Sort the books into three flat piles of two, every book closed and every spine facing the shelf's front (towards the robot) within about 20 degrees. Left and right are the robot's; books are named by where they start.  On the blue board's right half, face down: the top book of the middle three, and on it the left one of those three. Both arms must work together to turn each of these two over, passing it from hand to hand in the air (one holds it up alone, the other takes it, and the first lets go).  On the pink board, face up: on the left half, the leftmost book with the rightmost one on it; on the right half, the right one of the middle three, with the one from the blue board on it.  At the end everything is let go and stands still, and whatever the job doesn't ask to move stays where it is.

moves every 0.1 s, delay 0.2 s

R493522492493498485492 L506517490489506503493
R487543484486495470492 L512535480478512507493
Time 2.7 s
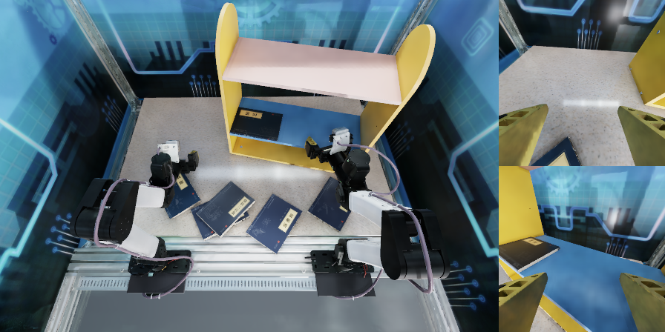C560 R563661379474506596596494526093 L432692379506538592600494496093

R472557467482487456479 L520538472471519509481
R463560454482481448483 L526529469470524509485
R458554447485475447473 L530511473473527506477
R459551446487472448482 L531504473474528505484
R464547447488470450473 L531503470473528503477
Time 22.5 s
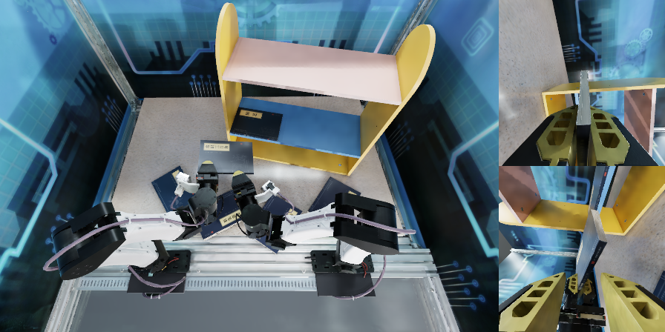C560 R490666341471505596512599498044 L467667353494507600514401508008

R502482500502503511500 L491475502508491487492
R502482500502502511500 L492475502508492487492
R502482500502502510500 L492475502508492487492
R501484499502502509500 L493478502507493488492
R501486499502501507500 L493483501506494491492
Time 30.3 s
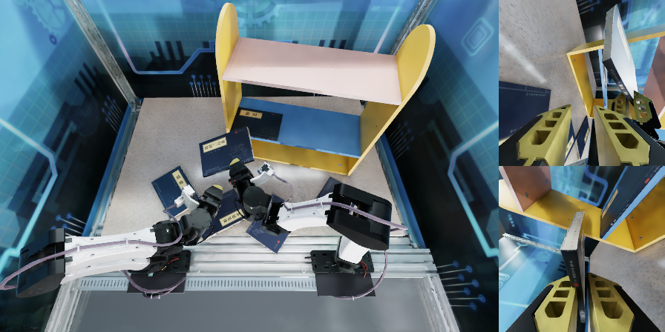C560 R491658350468499595546588516008 L475682333539536585534409523026

R570448486529514449492 L519530478478535509492
R576452487527519450492 L518526477479536509494
R576465489523522450492 L519521478479539510492
R572477491519524449492 L518520478478541510494
R559491495514523447492 L519517482478543510494
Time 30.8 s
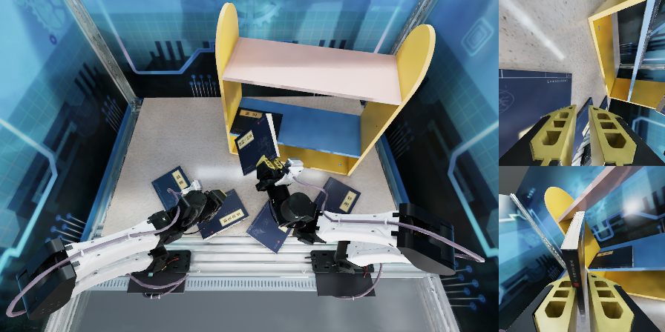C560 R517639343476484596587539529008 L478693331556561557552421533013

R546500499510522446492 L520514484478544509500
R532510505506520443492 L522512487481546507493
R522518508503519441492 L522511487483547506500
R518525512499519440492 L524512485487550504500
R518528513497518441492 L525511484490553502500
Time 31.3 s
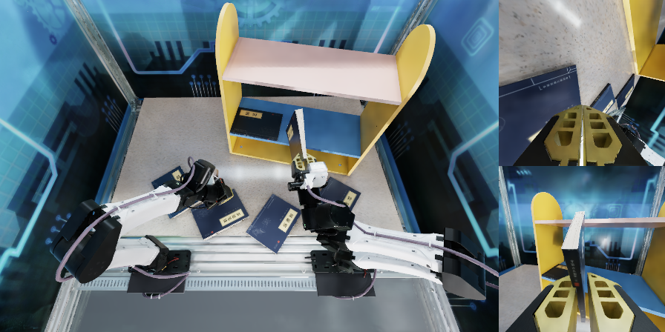C560 R538635342492479597598482504008 L485699335561578513575438522000

R522529515494519443492 L527510481494555500500
R526531516492520444492 L529508479497556499500
R526532520489521446492 L530504475500552497500
R526534524486521448492 L533502471501547496500
R524537531481521449492 L527501474498533496500
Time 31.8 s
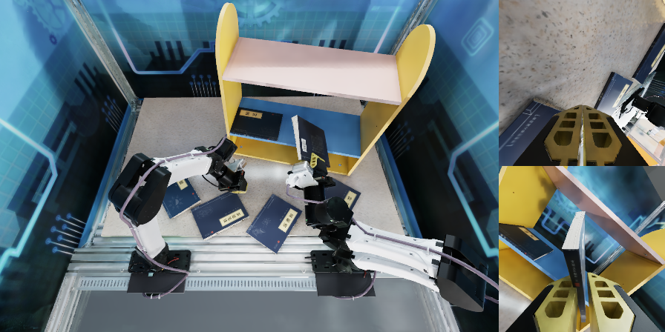C560 R547644347507486599566427485008 L499704341554581480577442474000

R523538535478520451492 L523501481496520498500
R522532536478518457492 L511501483493510499500
R521524535480517463492 L504501482492506500500
R515510529489512477492 L498501481491504501500
R510500523496508488492 L498501482491504501500
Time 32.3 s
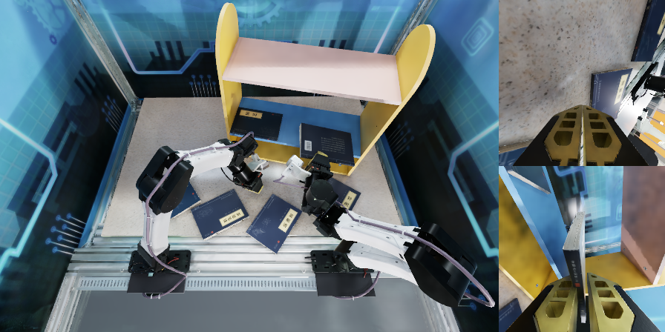C560 R558659359529502596512401499008 L508704340551581472566442452000

R505498520505503499492 L498501482491503501500
R502497522511500506492 L499501483492503500500
R501509523509499506492 L499501484492503500500
R501517521507499504492 L499501487494502500500
R501517514504499502492 L499501491496502501500
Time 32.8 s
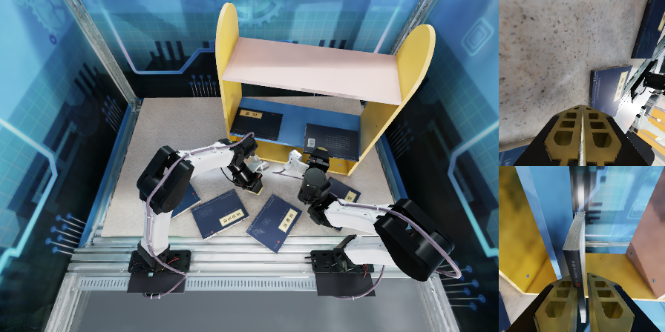C560 R562666366538504592501400504008 L508704338550580467565440453000

R501516509502499501492 L500500496
R501513505501499500492
R501516503499499499492
R501515502
R502509502
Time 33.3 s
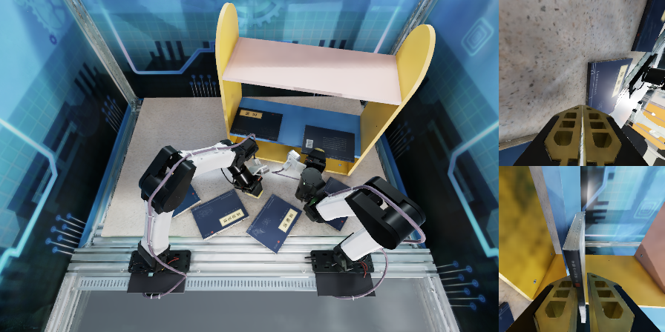C560 R562674369539505592500400505008 L508704335549579463565439454000

R502508502
R502508501
R502507501
R502507501
R502507502
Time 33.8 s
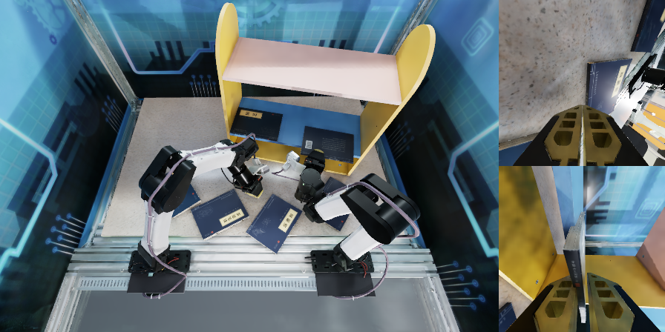C560 R562674369539504592501400504008 L508704335549579463564439454000

R501507501
R500506501498499498492
R500506500497499498492
R499506500497499499492
R499506500497499499492
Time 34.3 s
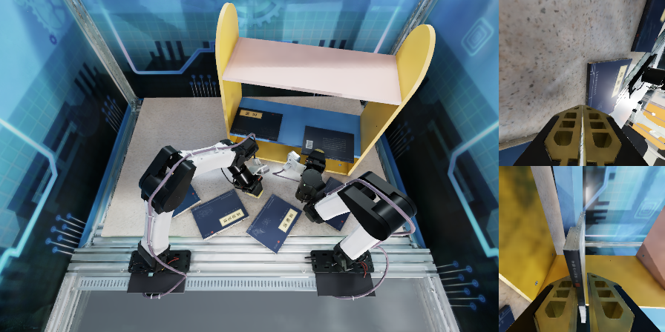C560 R563674370539503592501400503008 L508704335549579463564439454000

R499506500497499499492
R499505500497499499492
R499505500497499499492
R499505500497499499492
R499504500
R499504500
R499505500
R499505500
R499504500
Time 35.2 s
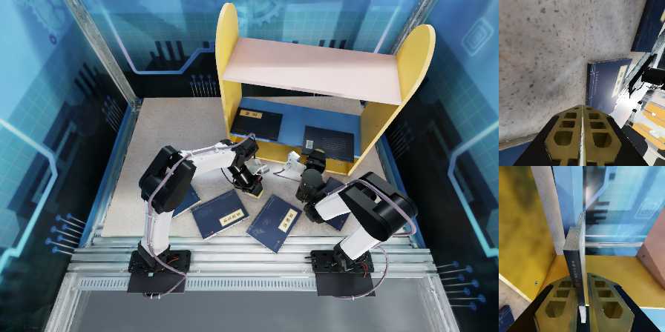C560 R563674370538504592501400503008 L508704335549579463564439454000

R499504500
R499504500
R499504500
R499504500
R499504500499500499538
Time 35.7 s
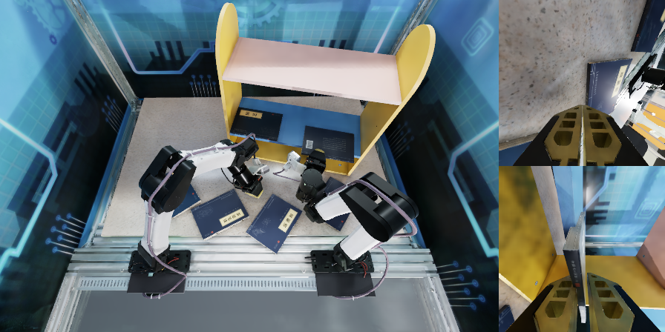C560 R563674370538504592501400504008 L508704335549579463564439454000

R499504500499500499538
R500499500501501500527
R501485501507502503500
R501485501507502503500
R501485501507502503500
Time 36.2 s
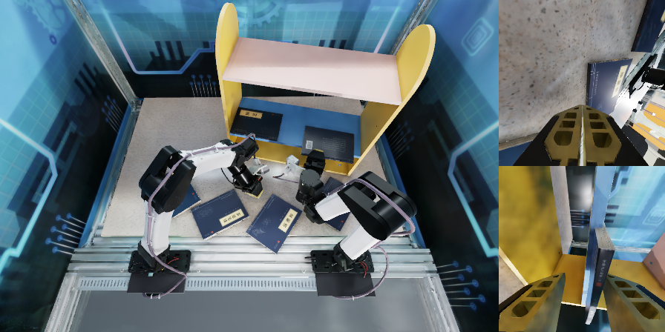C560 R562680369537510592497401512045 L508704335549579464565439454000

R501485501507501503500
R500485501507501503500
R500486501507501503500
R500487501506501503500
R501490501505501502500
R501493501503501502500
R501495500
R501498500
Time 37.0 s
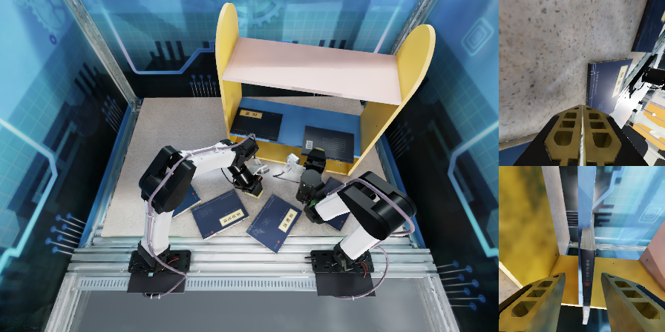C560 R562677370537506593499400507045 L508704335549579464565439454000

R501498500
R501498500
R500498500
R500498500
R500498501
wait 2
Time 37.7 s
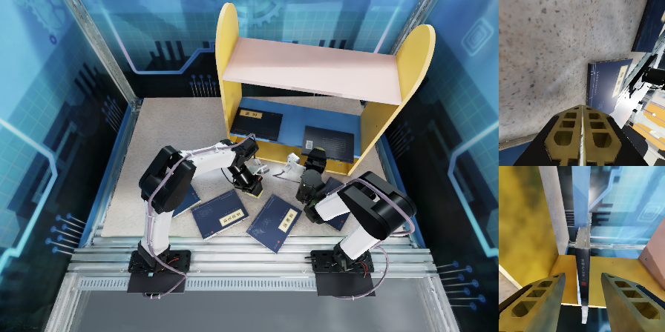C560 R562677370537505593499400506045 L508704335549579464565439454000

hold
hold
R502501488499503500500
R505502477498506499500
R504503469498506498500
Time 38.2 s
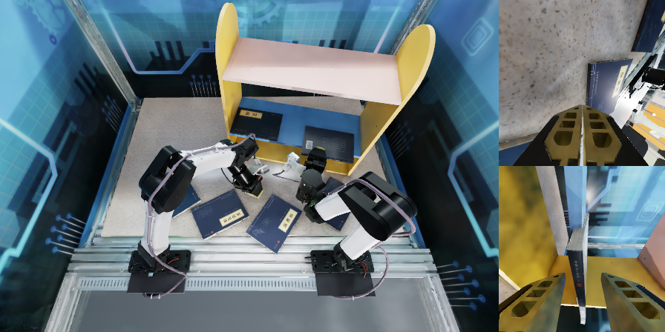C560 R563675370538505592500400505045 L508704335549579464565439454000

R503508464496505497500
R497509467496501497500
R491506470497497498500
R503531472480496493500
R517559472462496487500
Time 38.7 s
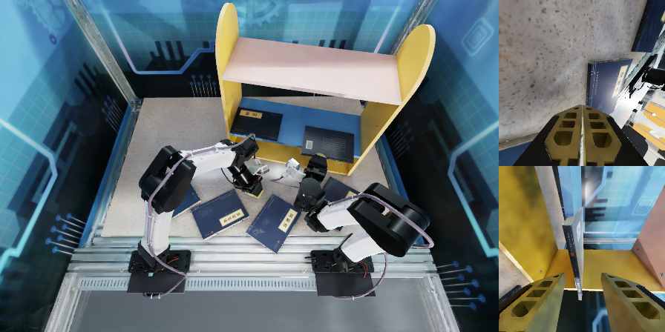C560 R560672359539503592502400503045 L508704335549579464565439454000

R524554478460498489500
R521548483461497492500
R517518495474498500500
R514489503489501507500
R507493503494500505460
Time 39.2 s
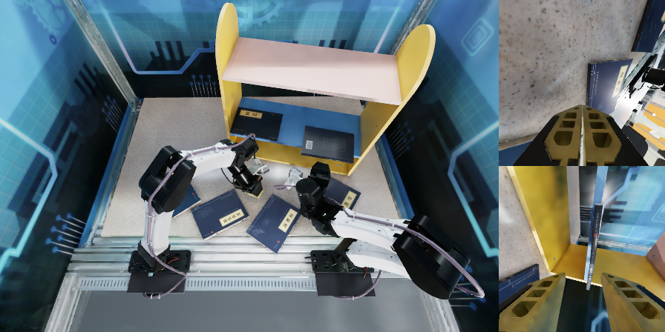C560 R565677354538526589501404527045 L508704335549579464565439454000

R501505501494498501460
R498514499493497498475
R499513499494497498500
R499511500495498499500
R499510500496498499500
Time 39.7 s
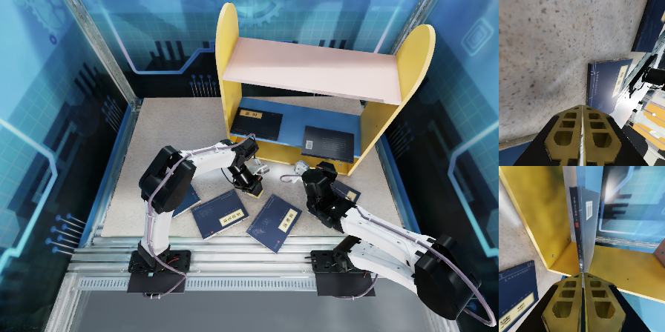C560 R567673355538529588507404528000 L508704335549579464565439454000

R499508500496499499500
R499507500497499499500
R500505500
R500503500
hold
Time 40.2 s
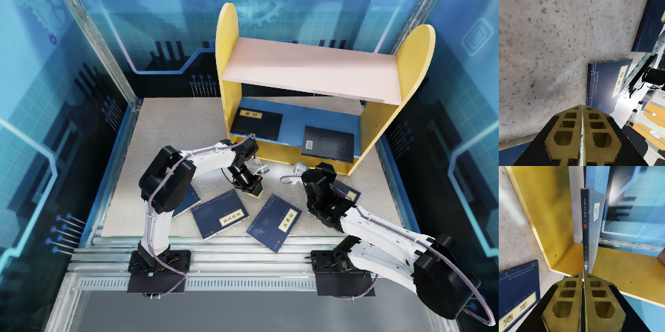C560 R566675355536532588506405532000 L508704335549579464565439454000

hold
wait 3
R500498503501499500500
R499496507502497500500
R499495512502497501500
R498493516503497501500
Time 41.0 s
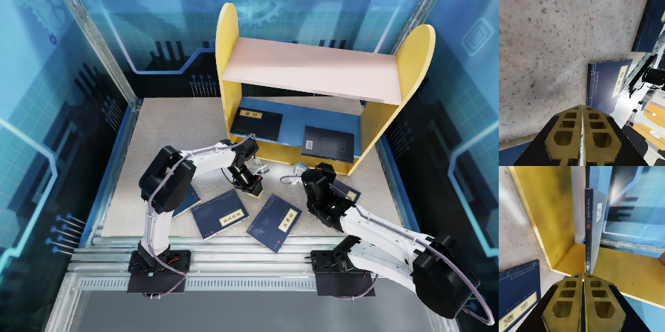C560 R567676355536533587506406533000 L508704335549579464565439454000

R498494518503497501500
R498491520504497501500
R498488521505497501500
R497486522505497501500
R496484523506497502500
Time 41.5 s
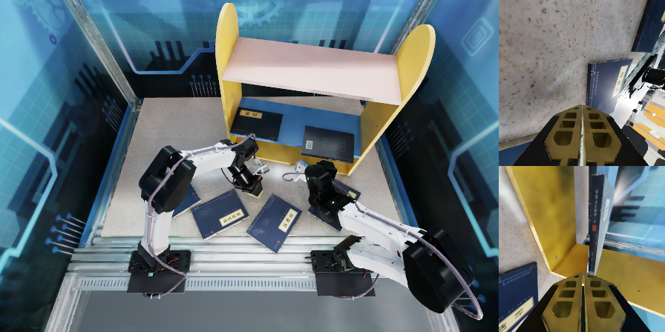C560 R569678360537535586505407536000 L508704335549579464565439454000

R496483524506497502500
R498484523506498502500
R499485522506499501500
R499485517506500501500
R498486512505500501500
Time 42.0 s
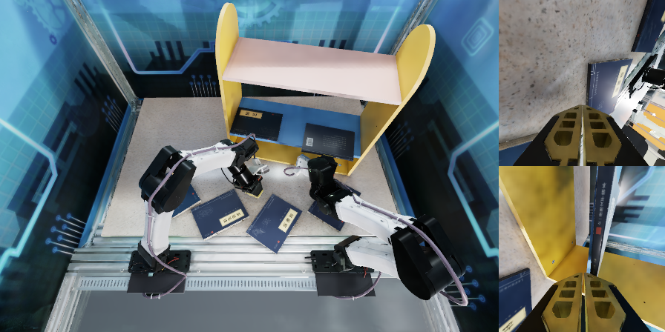C560 R571679366537536586505407537000 L508704335549579464565439454000

R497485509506499501500
R497484508506499501500
R497485508506499501500
R497485508505499501500
R497485508505499501500
R497486507505499501500
